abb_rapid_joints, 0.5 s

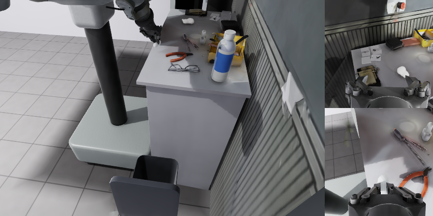R joints 14 9 -65 130 51 -38 -29, 320 -109 63, 13 56 -82, 97 -24 0, 15. L joints 133 -49 -112 -123 -52 34 48, 298 449 215, 77 -30 -57, -37 -93 -1, 89. Camera 479 -927 477, -11 70 -71, 99 16 0
T_ROB_R: MoveAbsJ [13.6,8.6,-64.5,130.3,51.5,-37.7,-29.4], vmax, fine, tool0;
T_ROB_R: g_MoveTo 15.1;
T_ROB_L: MoveAbsJ [133.2,-49.5,-112.0,-123.4,-51.5,33.9,48.1], vmax, fine, tool0;
T_ROB_L: g_MoveTo 89.4;

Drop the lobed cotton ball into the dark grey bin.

T_ROB_R: MoveAbsJ [20.7,-9.5,-57.3,125.3,39.9,-19.7,-48.1], vmax, fine, tool0;
T_ROB_R: g_MoveTo 11.6;
